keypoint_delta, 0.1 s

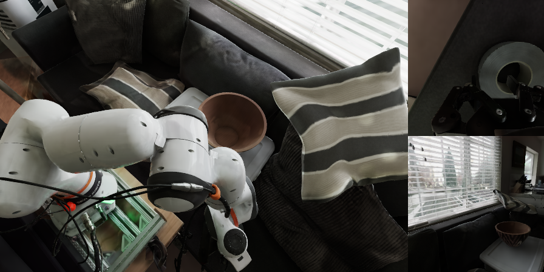R 88 1049 16, -1 100 0, 18 0 98, 65. Camera 1119, 0 89 45, 100 0 0

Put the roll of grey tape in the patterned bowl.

R503532497503499503501500494
